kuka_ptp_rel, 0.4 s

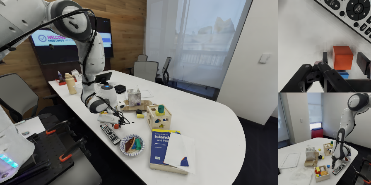R joints -10 53 7 -131 2 191 -36, 480 -4 19, 13 7 -99, -44 90 0, 55. Camera 114 -529 591, 70 57 -43, 63 -77 -1

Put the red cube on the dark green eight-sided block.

GRIP(55.7)
